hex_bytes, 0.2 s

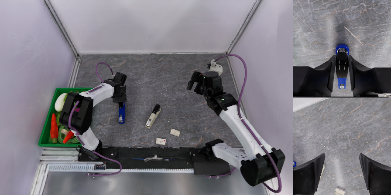R 250 720 474, 2 51 86, 96 22 -15, 81. L -179 911 485, -2 93 38, 100 0 6, 28. Camera 954, -2 87 48, 100 2 0

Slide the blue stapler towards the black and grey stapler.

8008008008008008000007FE8188057FB80C7F9CB1
